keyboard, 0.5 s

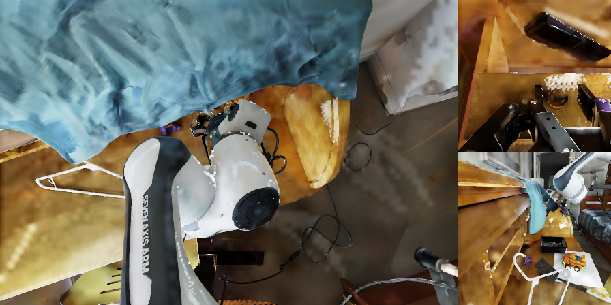R -31 573 175, -20 74 64, -95 1 -31, 36. Camera 773, 0 99 10, 100 0 0

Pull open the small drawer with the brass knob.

> d4 s12 x36
